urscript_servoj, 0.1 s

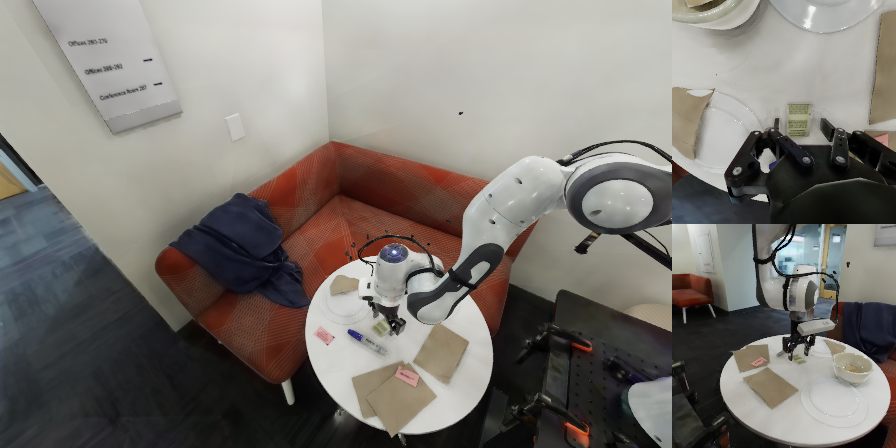R joints -14 60 18 -99 -35 153 -46, 612 61 16, -1 2 -100, -95 32 1, 73. Camera 455 499 867, 45 -60 -66, -82 -57 -4
servoj([-0.2516, 1.0471, 0.3129, -1.7333, -0.6050, 2.6728, -0.8013])
rq_move(42)

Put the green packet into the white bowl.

servoj([-0.2288, 1.0576, 0.2928, -1.7223, -0.6140, 2.6859, -0.7727])
rq_move(41)
